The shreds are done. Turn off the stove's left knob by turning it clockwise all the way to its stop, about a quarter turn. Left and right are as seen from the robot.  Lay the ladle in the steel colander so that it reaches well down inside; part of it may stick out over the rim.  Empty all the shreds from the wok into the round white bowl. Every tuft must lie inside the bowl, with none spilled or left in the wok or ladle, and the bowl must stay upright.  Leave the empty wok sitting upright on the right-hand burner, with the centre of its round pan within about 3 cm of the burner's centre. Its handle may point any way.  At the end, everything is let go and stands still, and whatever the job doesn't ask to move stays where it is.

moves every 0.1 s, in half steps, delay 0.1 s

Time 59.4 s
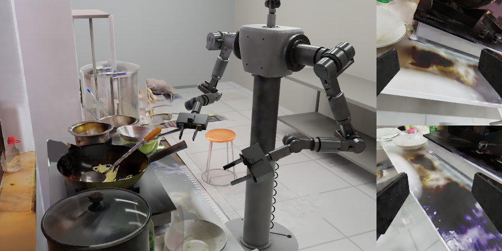C520 R497692722477537410403500525065e544672866 L542697626408537486471461587081e692673659 E500528

B517492516
B517492516
B517493517
B517493517
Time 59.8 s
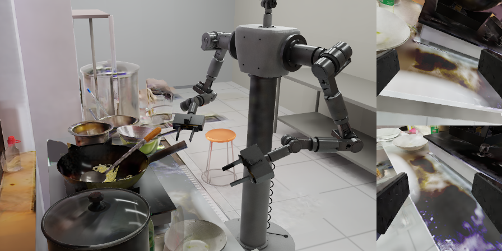C520 R493692717480537409402500522065e535672863 L541697623409537483468461586081e689673661 E500528

B517493517
B517492517
B517492517
B517492517
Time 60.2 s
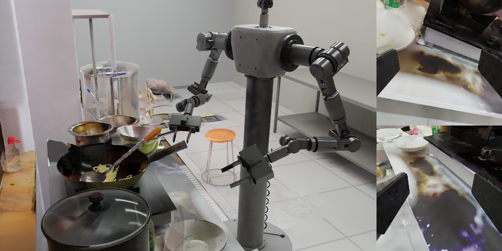C520 R489692713483537409402500519065e527672860 L540697620409537480465461585081e687673663 E500528

B517492517
B517492517
B517492517
B517492517
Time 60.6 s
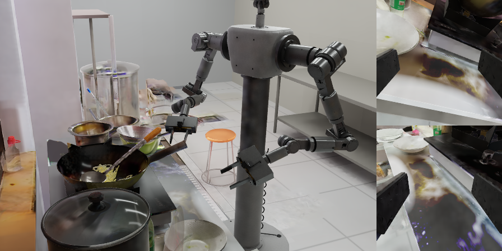C520 R486692708485537408401500516065e519672857 L540697617410537478463461584081e685673664 E500528

B517493517
B517493517
B513494512
B508496507
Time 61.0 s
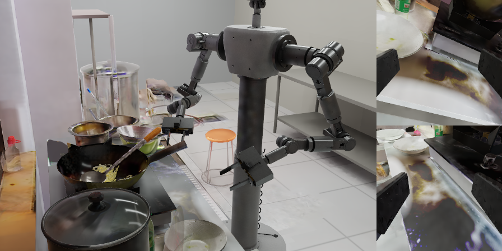C520 R482692703488537408401500513065e511672853 L539697614411537474460461583081e683673666 E500528

hold
hold
hold
hold
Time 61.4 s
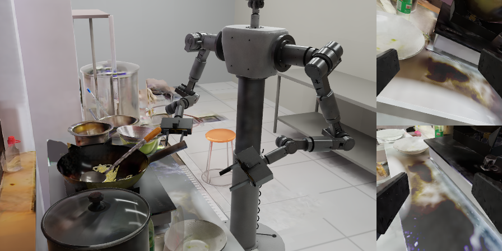C520 R481692702489537408401500512065e508672851 L539697613411537474459461582081e682673666 E500528

E425599
E425599
E472552
E497511
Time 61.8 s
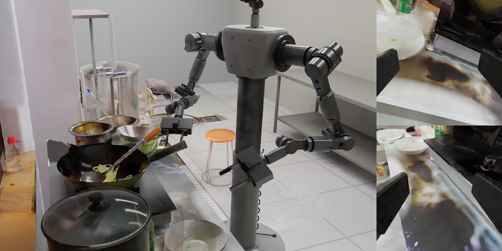C520 R481692702489537408401500512065e507672851 L539697613411537474459461582081e682673666 E486546

hold
hold
R487498494504496500500
R475500488506494501500
R446500473511486501500
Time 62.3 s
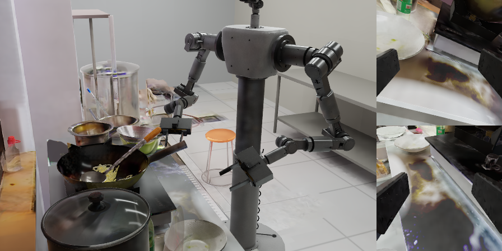C520 R480692701491539408400500510065e503672849 L539697613411537474459461582081e682673666 E485548

R423502462517480502500
R399496452520476505500
R389498445522472504500
R386496441521472502500
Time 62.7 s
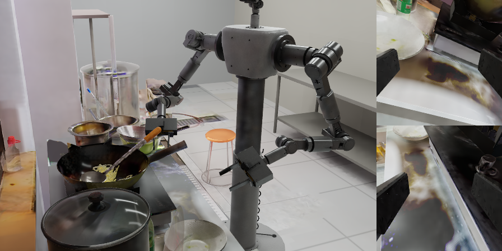C520 R463694692505552414400498493065e478669835 L539697613411537474459461582081e682673666 E485548

R391496441521472502500
R410508438519476503500
R431514432517480502500
R458524437513484500500
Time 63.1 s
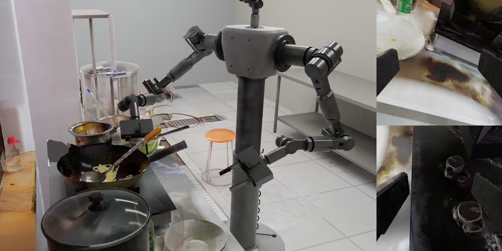C520 R441696682518563425403498475065e456659813 L539697613411537474459461582081e682673666 E485548

R475524438506488501500
R490520457504492500500
R498512472
R500504487
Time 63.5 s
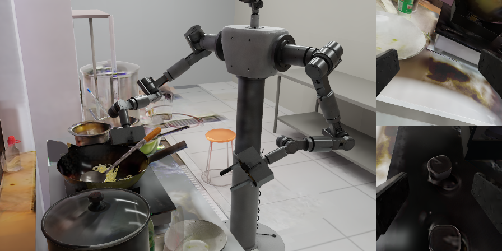C520 R435703671525570433406500466065e451652793 L539697613411537473459461582081e682673667 E485548

R502500496
hold
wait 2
R503502495502498501495
R505506491502498501495
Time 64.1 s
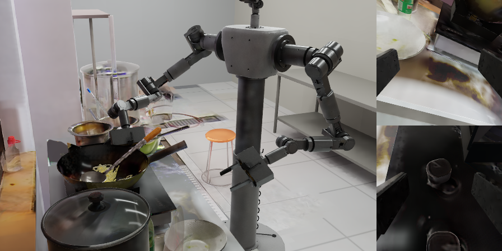C520 R435704669525570433406500465063e452652791 L539697613411537473459461582081e682673667 E485548

R510516480500500500494
R514528471500502500494
R516528468500502500494
R515528470
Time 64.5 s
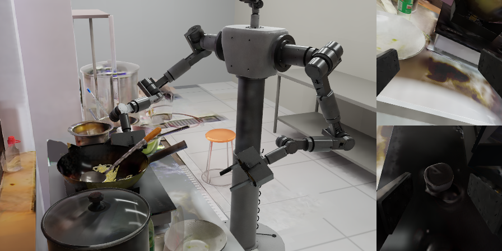C520 R437708664525570433406500466055e454652787 L539697613411537473459461582081e682673667 E485548

R511520479
R507512486
R504504493500500500495
R502500496500500500495
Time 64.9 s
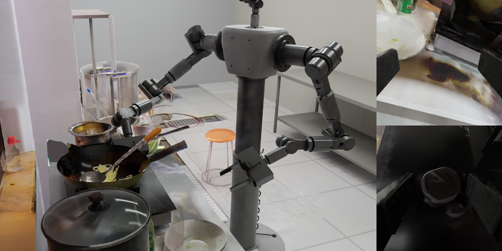C520 R439712660525570433406500466051e456652782 L539697613411537473459461582081e682673667 E485548

R500500500500500500494
R500498500500500500494
R500498500500500500494
R500500500500500500494
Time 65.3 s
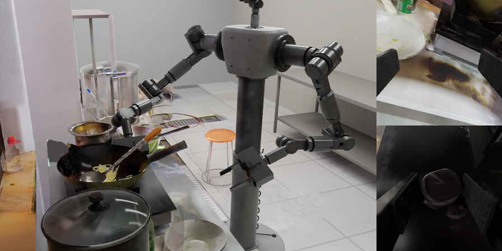C520 R439712660525570433406500466042e456652782 L539697613411537473459461582081e682673667 E485548

R500500500500500500494
R500498500500500500494
R500498500500500500494
R500498500500500500494
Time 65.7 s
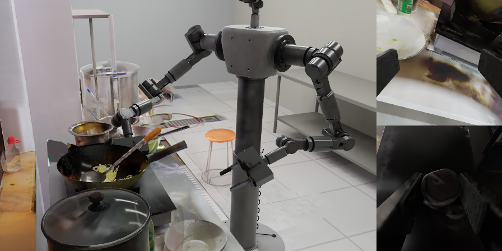C520 R439712660525570433406500466035e456652782 L539697613411537473459461582081e682673667 E485548

R500500500500500500495
R500500500500500500495
R500498500500510500507
R500498500500520500500
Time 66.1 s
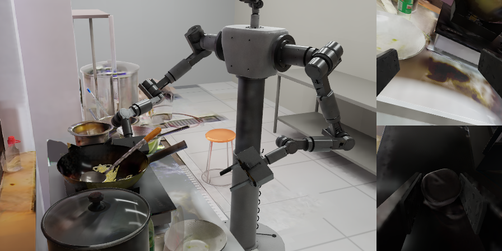C520 R439712660523570433406500467035e457653783 L539697613411537473459461582081e682673667 E485548

R497500501500530500500
R497500501500538500500
R499502502500544500500e540538531
R498500504499544502500e548536520
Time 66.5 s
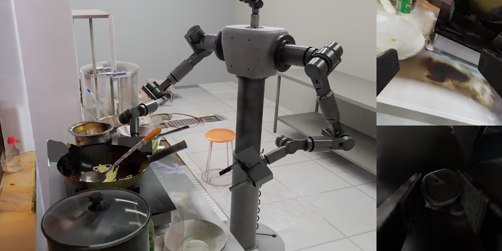C520 R438712660506570429400500492035e461658789 L539697613411537474459461582081e682673666 E485548

R496502503499544502500
R498502499500544500500
R499500502502544501500
R500498500501544503500
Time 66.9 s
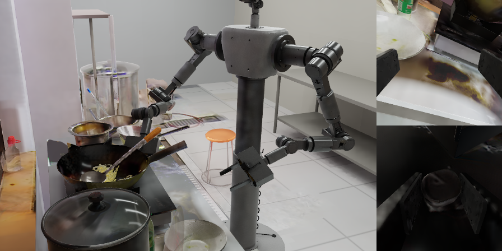C520 R438712660481570431404500527035e472665790 L539697613411537473459461582081e682673667 E485548

R500500500499542502500
R502500501500542500500
R503498499502544501500
R501496498501544503500
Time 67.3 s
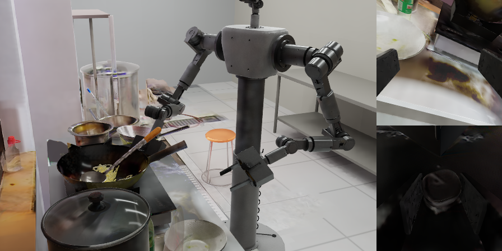C520 R437712660458570442419500558035e486668782 L539697613411537473459461582081e682673667 E485548

R503498499500544500500
R503498499500542500500
R504498497502540501500
R504496497502540501500
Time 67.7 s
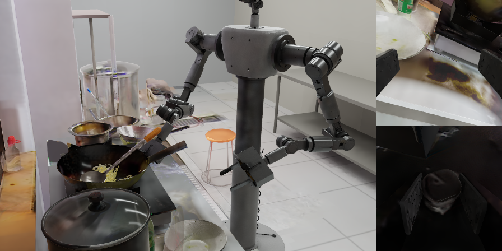C520 R437712661441570459443500582035e499666770 L539697613411537473459461582081e682673667 E485548

R503496499499536502500
R504496497500532500500
R501496498502528501500e495460448
R503496499502524501500e488462453
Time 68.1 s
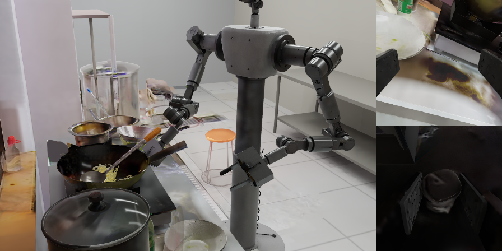C520 R436712661432570477468500595035e505659757 L539697613411537473459461582081e682673667 E485548

R499494497500520500500
R501496498500516500500
R501496498500508500500
R501496498
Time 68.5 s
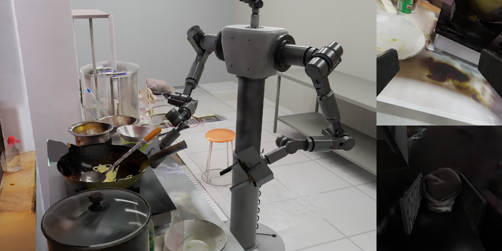C520 R436712662429570487481499598035e503653749 L539697613411537473459461582081e682673667 E485548

hold
hold
R500500500500500500531
R500500500500500500531
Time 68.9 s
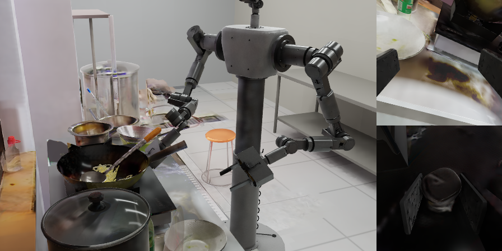C520 R437712662429570488482499598044e503652749 L539697613411537473459461582081e682673667 E485548

R501500498500500500513
hold
hold
hold
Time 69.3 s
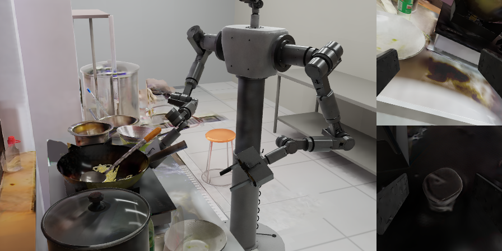C520 R437712661429570488482499598066e504653749 L539697613411537473459461582081e682673667 E485548

R505492503499496502500
R513484506499490506500
R521476522496480509500
R522468536490472511500
R518462558483468507500e474582644
